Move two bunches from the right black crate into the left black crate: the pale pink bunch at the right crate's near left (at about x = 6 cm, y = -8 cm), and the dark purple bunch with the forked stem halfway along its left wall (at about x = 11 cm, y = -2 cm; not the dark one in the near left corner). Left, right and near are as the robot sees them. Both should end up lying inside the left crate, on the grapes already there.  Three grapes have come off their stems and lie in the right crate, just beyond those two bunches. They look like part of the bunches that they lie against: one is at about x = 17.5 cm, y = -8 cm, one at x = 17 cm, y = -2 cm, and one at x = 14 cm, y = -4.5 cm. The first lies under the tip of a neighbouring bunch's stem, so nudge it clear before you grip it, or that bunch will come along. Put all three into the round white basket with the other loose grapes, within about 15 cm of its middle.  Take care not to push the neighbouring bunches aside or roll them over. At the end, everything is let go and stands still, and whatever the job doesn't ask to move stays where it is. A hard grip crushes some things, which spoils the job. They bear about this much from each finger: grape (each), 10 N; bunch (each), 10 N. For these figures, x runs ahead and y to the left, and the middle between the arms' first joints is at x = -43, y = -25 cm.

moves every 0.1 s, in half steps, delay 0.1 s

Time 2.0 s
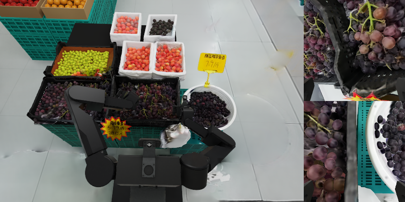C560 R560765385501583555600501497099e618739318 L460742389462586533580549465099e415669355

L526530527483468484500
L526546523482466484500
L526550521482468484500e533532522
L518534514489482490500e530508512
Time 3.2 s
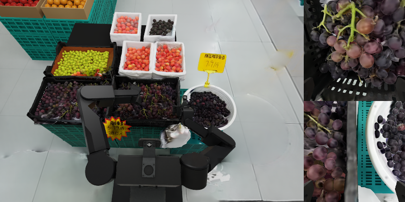C560 R560765385501583555600501497099e618739318 L464758396470595506594531487099e424677361

L506516504496496497500
L506516499
L506518495e512498503
L506514495e512496503
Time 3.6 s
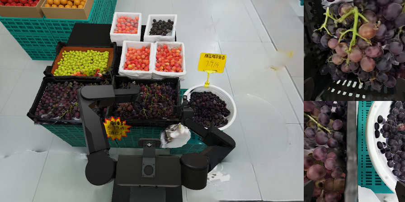C560 R560765385501583555600501497099e618739318 L464759397471596505595529489099e424677361

L503504501
L505494506
L505494506
L505496502
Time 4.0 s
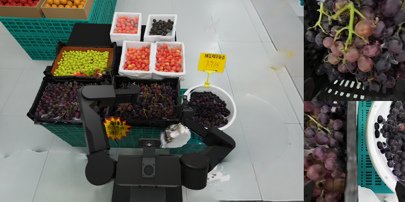C560 R560765385501583555600501497099e618739318 L465760397471596504595529489099e425677362

L503496501
hold
hold
hold
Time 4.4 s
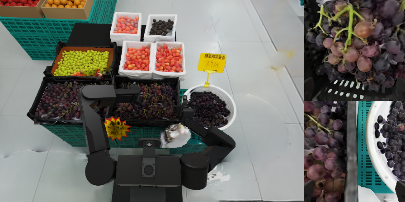C560 R560765385501583555600501497099e618739318 L465760397471596504595529488099e426677362

hold
L493526503
L485550505498498501500
L478568500
L476576492494498501500
L480562492
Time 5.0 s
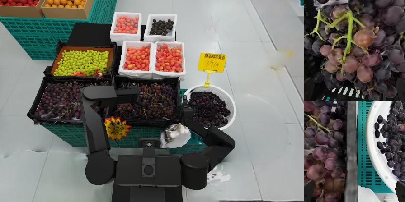C560 R560765385501583555600501497099e618739318 L464766398471596505595529489099e426681362

L479546497
L480540496
L481538493
L483536493
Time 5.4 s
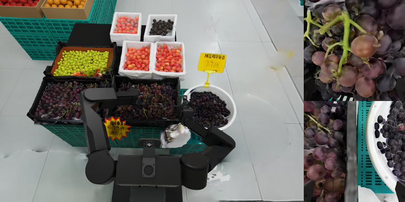C560 R560765385501583555600501497099e618739318 L462772399471596505595529488099e425686363

L486528493
L486528493
L484530494
L483534493
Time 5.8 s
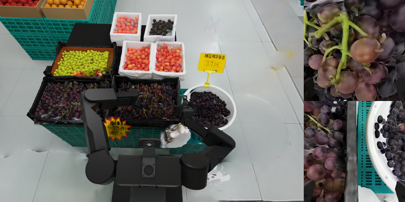C560 R560765385501583555600501497099e618739318 L462774399472596505595529489099e425688363

L482534491e486536498
L485526492496498502495e486530498
L489522487495496498495
L494514492497498499495
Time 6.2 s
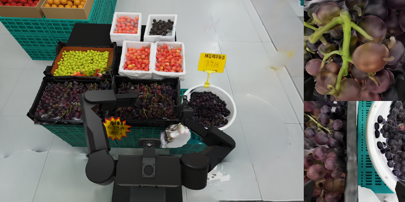C560 R560765385501583555600501497099e618739318 L460777399470595504595530488096e424691363

L495512494497498499495
L493512495497500499495
L493512495498500501495
L493512495498498501495
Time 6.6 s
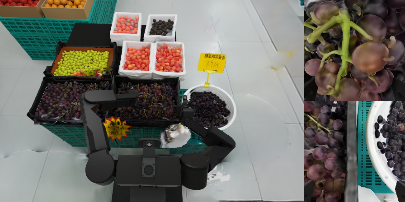C560 R560765385501583555600501497099e618739318 L460778399471595504595530488088e423691363

L499508494498498501495
L499504498500500500495
L501500502500500500495
hold
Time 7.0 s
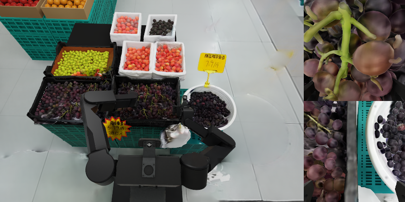C560 R560765385501583555600501497099e618739318 L459779398470595503595530489081e423692363

hold
hold
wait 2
L500500500500500500495
L502500499500502500495
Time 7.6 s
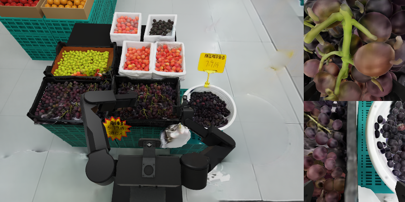C560 R560765385501583555600501497099e618739318 L459779398470595503595530489078e423692363

L499502498500502500495
L502500499500500500495
L501500497500500500495
L502500499500502500495
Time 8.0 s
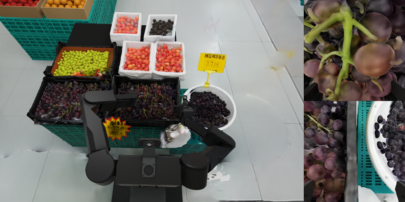C560 R560765385501583555600501497099e618739318 L459779398470595503595530489072e423692363

L501500497500502500495
L502500499500500500495
L500500500500500500495
L500500500500500500508
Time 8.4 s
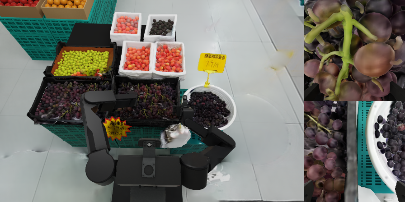C560 R560765385501583555600501497099e618739318 L459779398470595503595530489070e423692363

hold
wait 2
L500482500
L500464500
L499448503
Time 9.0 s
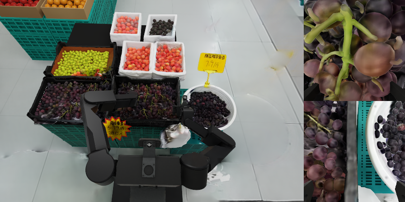C560 R560765385501583555600500497099e618739318 L459778397470595501595530489070e423691363

L498434510
L497408512
L497392508
L495380509
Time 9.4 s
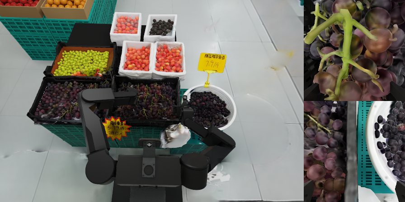C560 R560765385501583555600500497099e618739318 L459768397470595501595530489070e422684362

L491378509
L463392506502496499500
L439402507502494499500
L419434507503490501500e454436455
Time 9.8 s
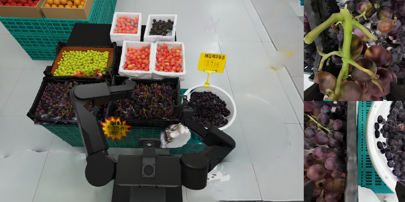C560 R560765385501583555600500497099e618739318 L456748398470595502595530489070e418670357

L418460506503490501500e460454462
L423476506501492502500
L449480504502494499500
L444480507503492501500
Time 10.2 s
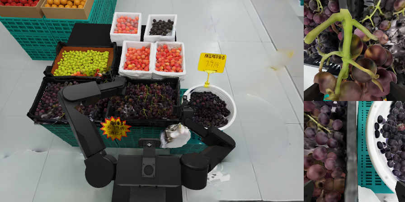C560 R560765385501583555600500497099e618739318 L440744398470595498595530494070e409664350

L437478508503494501500
L421476511503490501500
L434478511504488500500
L439478516505490502500
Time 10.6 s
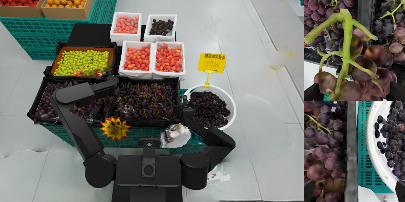C560 R560765385501583555600500497099e618739318 L430744398470595495595530496070e404664347

L435478513504492500500
L418476515504488500500
L431476513504488500500
L438478514505490502500
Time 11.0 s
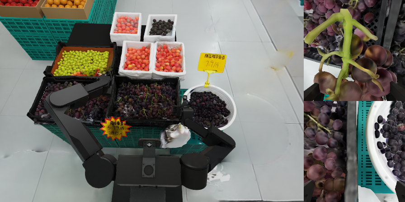C560 R560765385501583555600500497099e618739318 L416744398470595493595530501070e397665342

L436476515505492502500e466508476
L420474514504490500500e459512471
L438486510505488496500
L441496506502488499500
